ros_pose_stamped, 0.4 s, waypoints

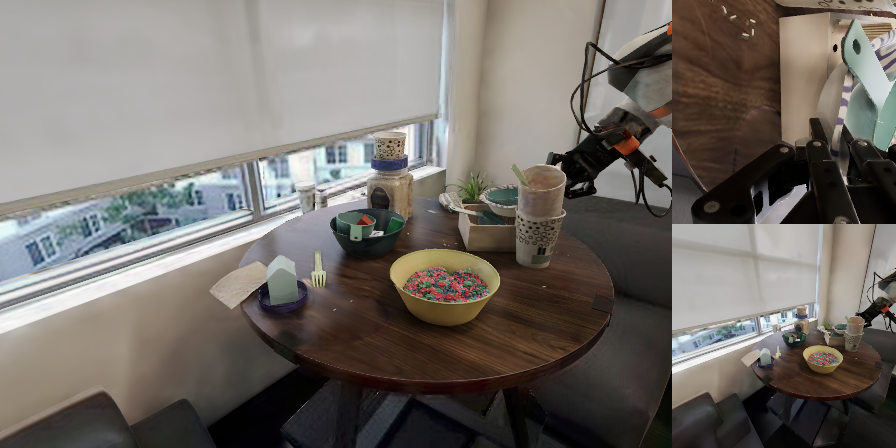R 547 -245 95, 52 43 -74, 60 43 67, 13. Camera 302 622 387, 68 -63 -38, -70 -71 -7
pose: {position: {x: 0.5466, y: -0.2450, z: 0.0948}, orientation: {x: 0.419, y: 0.834, z: 0.329, w: 0.146}}
gripper: {position: 0.0129}

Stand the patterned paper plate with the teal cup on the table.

pose: {position: {x: 0.5420, y: -0.2722, z: 0.1330}, orientation: {x: 0.399, y: 0.813, z: 0.388, w: 0.172}}
gripper: {position: 0.0130}
